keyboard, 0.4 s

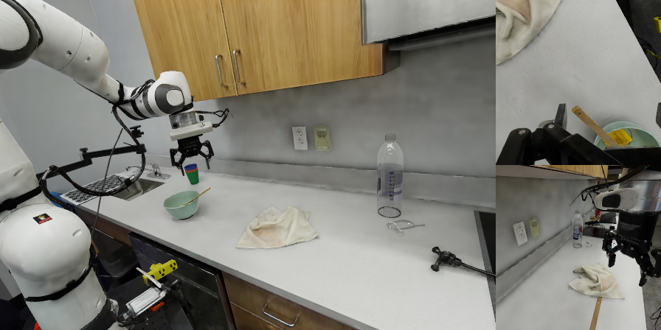R -240 282 831, -1 100 -3, -93 -1 -36, 88. Camera 541, -6 32 94, 98 17 0

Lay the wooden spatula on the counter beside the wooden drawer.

> a28 f38 w64 i1 q20
